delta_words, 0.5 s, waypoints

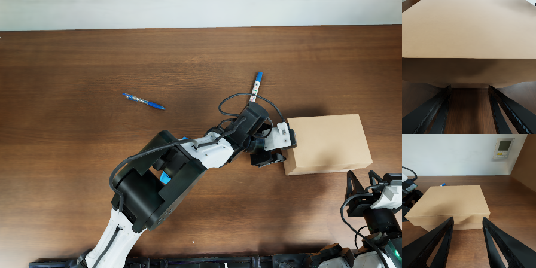R 388 662 145, -1 32 95, 100 1 0, 50. L 228 757 242, 81 58 4, 6 -2 -100, 59. Camera 791, 1 94 35, 100 -1 0

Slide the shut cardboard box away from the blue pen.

R right 0 L left 6 up 17 near 9 tipaway 1 ccw 4 tipright 4 close 41
